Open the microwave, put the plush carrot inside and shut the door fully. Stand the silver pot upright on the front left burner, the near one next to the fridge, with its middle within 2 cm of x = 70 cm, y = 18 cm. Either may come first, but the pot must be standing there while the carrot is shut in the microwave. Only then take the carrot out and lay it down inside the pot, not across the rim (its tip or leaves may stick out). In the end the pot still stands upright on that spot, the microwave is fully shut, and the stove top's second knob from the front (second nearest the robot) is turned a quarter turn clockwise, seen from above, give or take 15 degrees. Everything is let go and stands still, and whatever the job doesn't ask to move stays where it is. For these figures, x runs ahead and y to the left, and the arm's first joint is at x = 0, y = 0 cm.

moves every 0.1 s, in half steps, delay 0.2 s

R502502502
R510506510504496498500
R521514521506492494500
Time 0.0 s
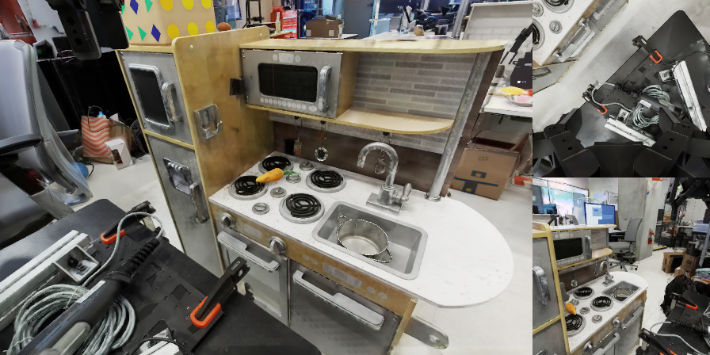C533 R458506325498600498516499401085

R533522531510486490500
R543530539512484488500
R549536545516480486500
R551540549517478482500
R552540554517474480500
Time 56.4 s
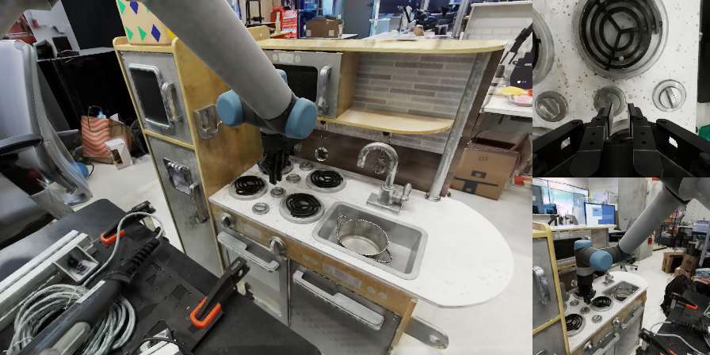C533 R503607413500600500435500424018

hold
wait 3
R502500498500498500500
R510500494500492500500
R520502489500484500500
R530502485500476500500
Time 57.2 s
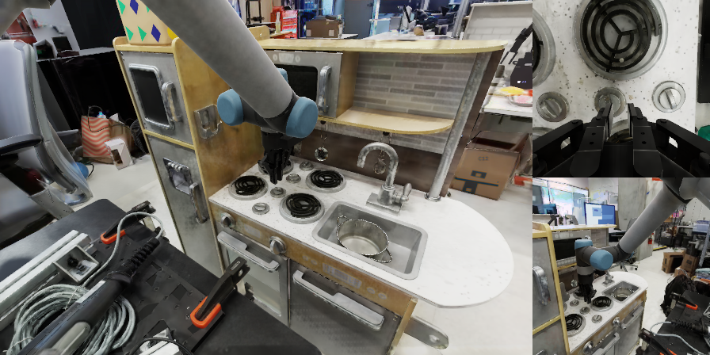C533 R504606412500600500435500424018

R539504479500470500500
R545508473500464500500
R551510467500460500500
R555512466498454500500
R559512464498452500500
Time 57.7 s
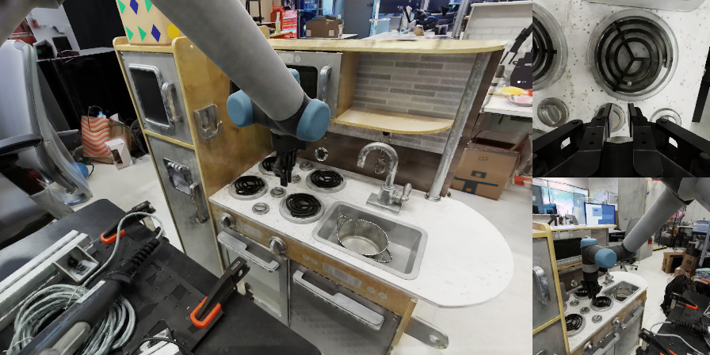C533 R512606408500600500453500411018

R559514460498450500500
R559514458500452500500
R557514458500452500500
R555512458500454500500
R551512459498456500500
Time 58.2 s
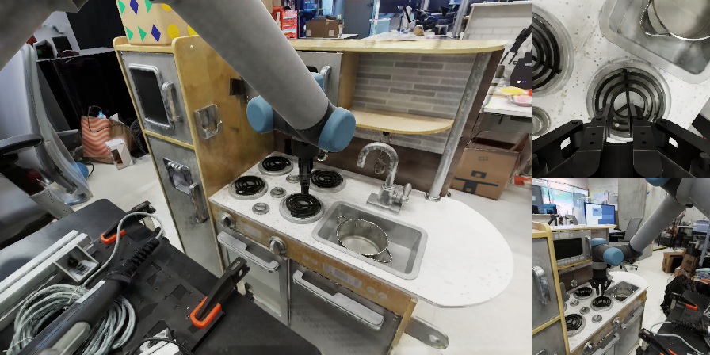C533 R525607399501600500490500401018

R547512463498460500500
R539512467498464502500
R531512473500470502500
R523510479500478502500
R514510488500486500500
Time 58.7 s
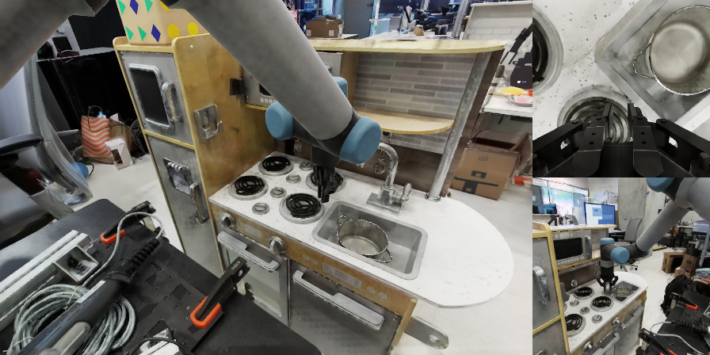C533 R535608391501600499520499402018

R506508494
R500508498
R498508500
R498508500
R500504500
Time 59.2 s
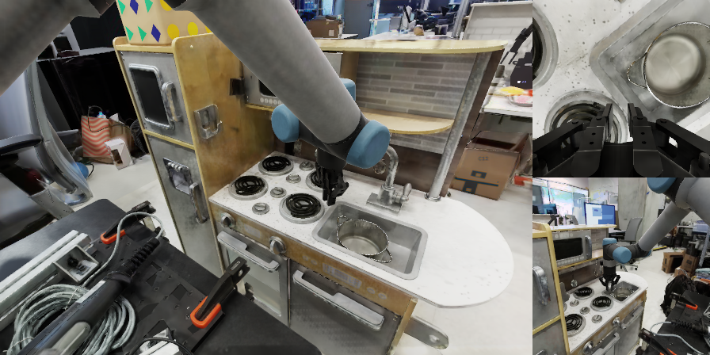C533 R538609388501600499531499405018

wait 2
R502502500
R508502496500494500500
R518504491502486502500
R529504483502476502500
R537504479504470502500
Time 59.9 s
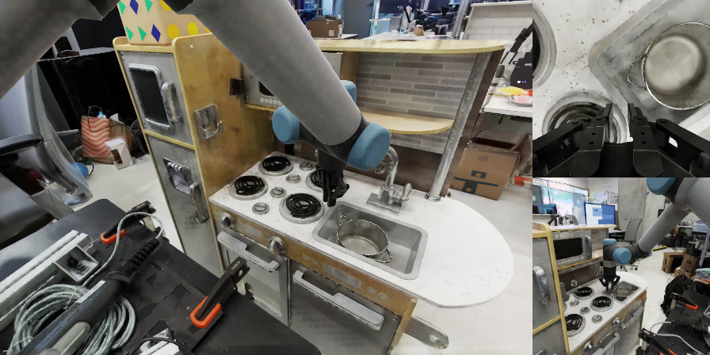C533 R539610387501600499533499406018

R543504473506464502500
R549506469506460502500
R553508466506454502500
R555508464508452502500
R555506462508450502500
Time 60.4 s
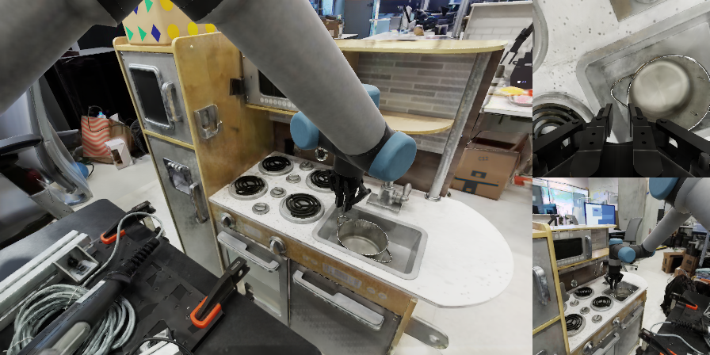C533 R548611382499600503557503418018

R557506460508452500500
R555506458508452498500
R553506458510454498500
R549506459510456498500
R545506463508460498500
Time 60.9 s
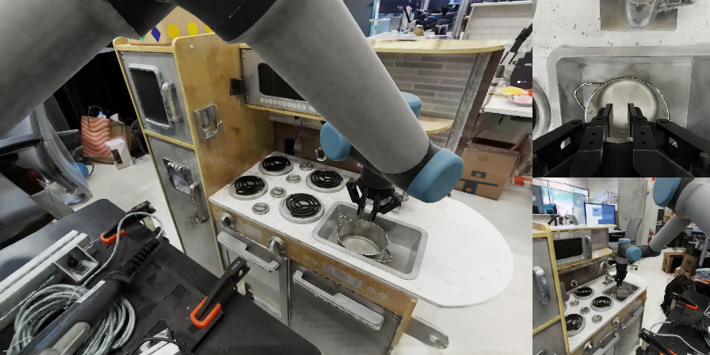C533 R561612373496600508584508446018

R537504467506466496500
R531502473506472496500
R523502479504480498500
R514502486502488500500
R506502492
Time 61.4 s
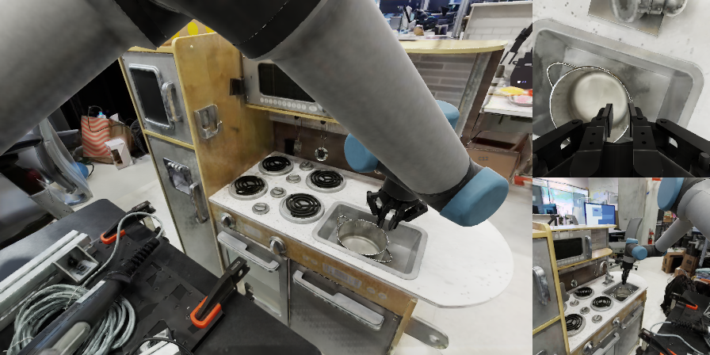C533 R570613365496599513596508472018

hold
hold
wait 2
R502512502500500500506
R502522504500500500506
R502528504500500500506
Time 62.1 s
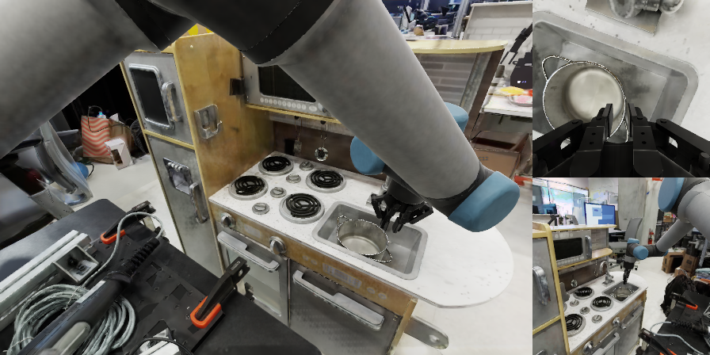C533 R571614364495599513597508475018

R502524504
R502522506
R502520506
R502518506
R500512506
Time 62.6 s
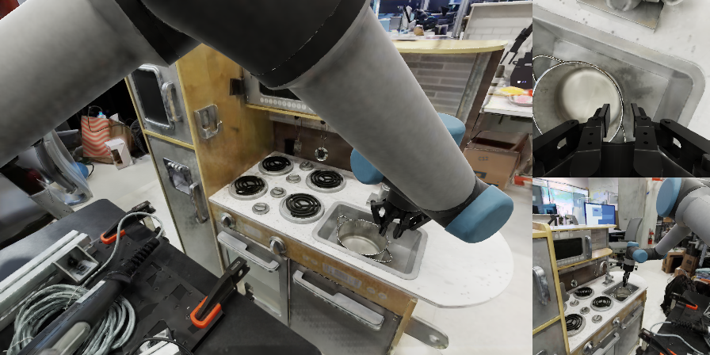C533 R572619364495599513597508475024

R500510506
R498510506
R498512506
R498512504
R498510504
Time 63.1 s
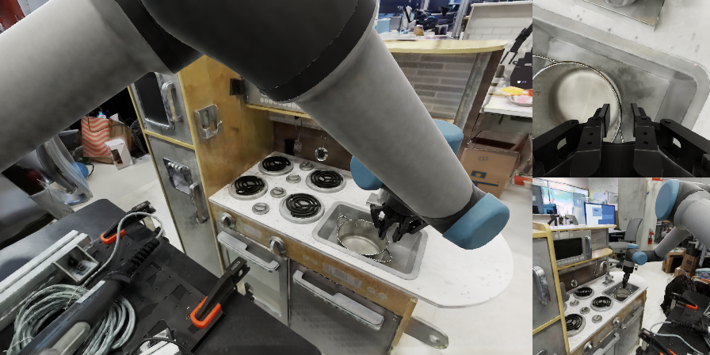C533 R572622364495599513597508475024

R498510504
R500508506
R500508506
R500506504
R498506504
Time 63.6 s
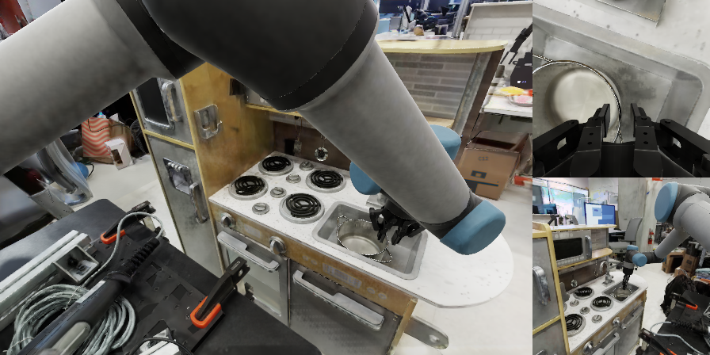C533 R572625365495599513596508475024

R498504504
R498504504
R498504504
R498506504
R498506504
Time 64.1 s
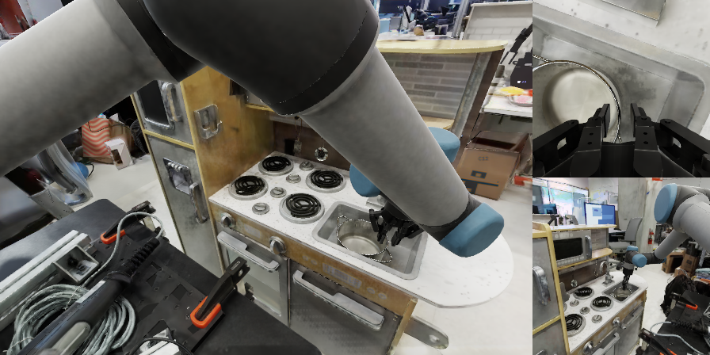C533 R572626365495599513597508475024

R500506504
R500506504
R500506504
R498504504
R498502504
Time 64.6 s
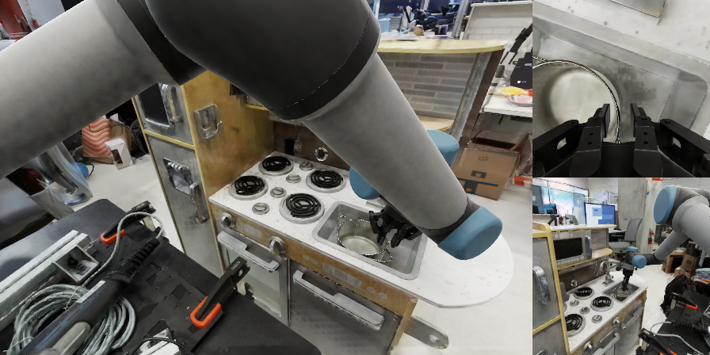C533 R572627365495599513597508475024

R498500504
R498502504
R498502504
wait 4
R500500502500500500476
R500500500500500500476
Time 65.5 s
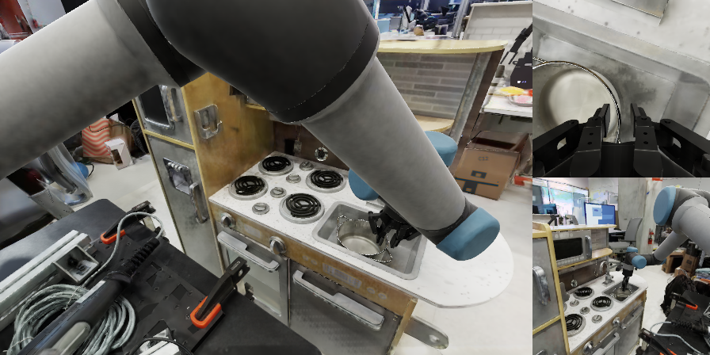C533 R572628365495599513597508475024

R500500500500500500477
R500500500500500500492
R500500500500500500494
R500500500500500500494
R500500500500500500494
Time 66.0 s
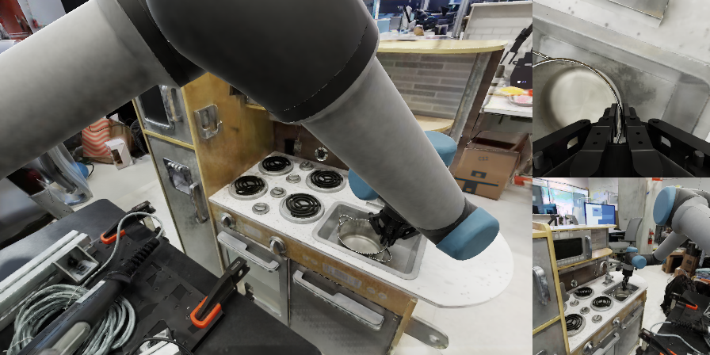C533 R572628365495599513597508475006

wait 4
R502488500
R504476500
R508466500
R508466500
R508464500
R508462500
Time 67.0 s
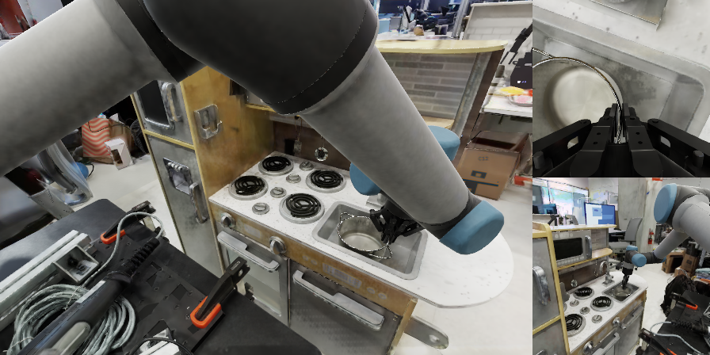C533 R572625365495599513597508475006

R506458500
R506458498
R506458498
R506460498
R504460498
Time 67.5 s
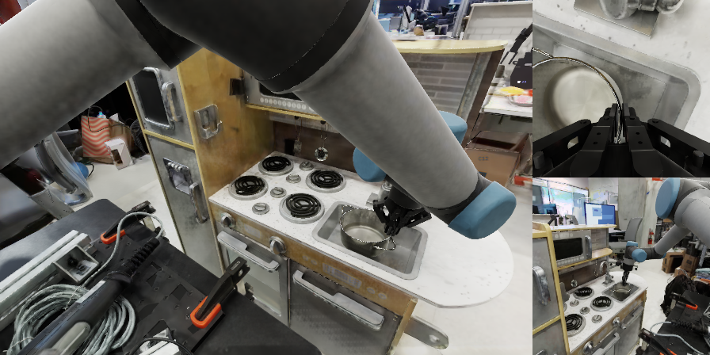C533 R573618366495599513597508475006

R504458498
R504470498
R504470498
R504468498
R504458498
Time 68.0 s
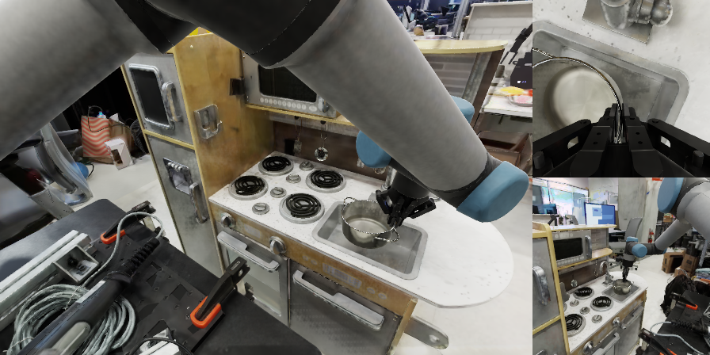C533 R574611366495599513597508475006

R502458498
R502458498
R502458498
R502472498
R502484498
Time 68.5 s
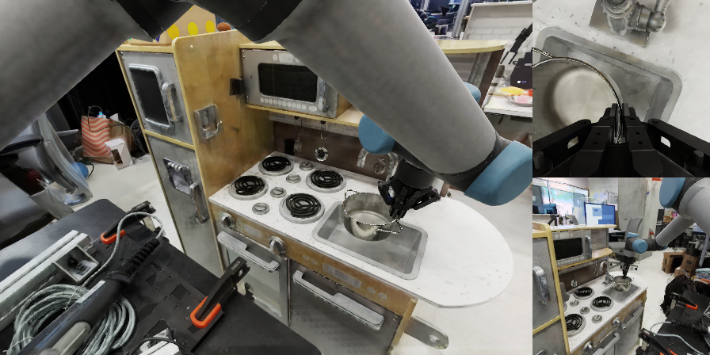C533 R574604366495599513597508475006

R502492498
R502492498
R502492498
R502494498
R502496498
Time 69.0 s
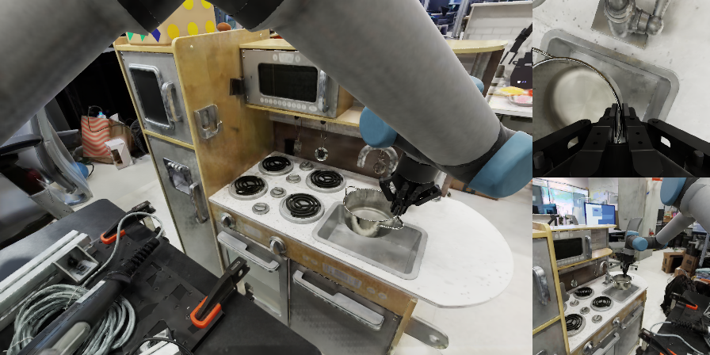C533 R574602366495599513597508475006

hold
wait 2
R482500515500502500494
R428498556502510500494
R363496600504518500494
R318494623504524500494
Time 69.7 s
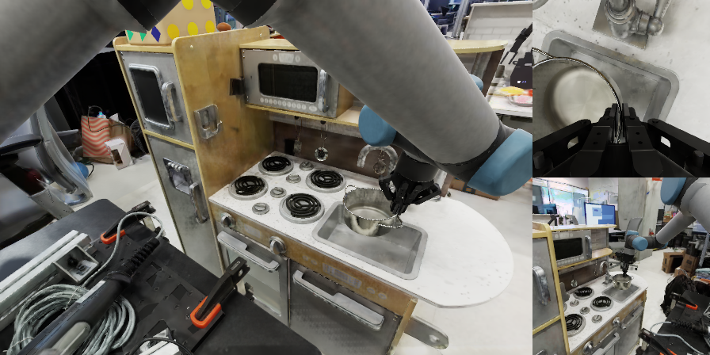C533 R572601367495599514596508474006

R319494609504524500494
R366494574504518500494
R433496534502508500494
R482498511
R496500504
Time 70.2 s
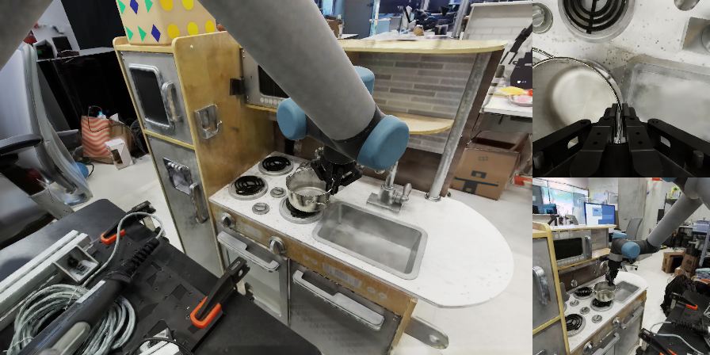C533 R538600388497599517591509460005

R498500506
R498500506
R498500504
hold
hold
hold
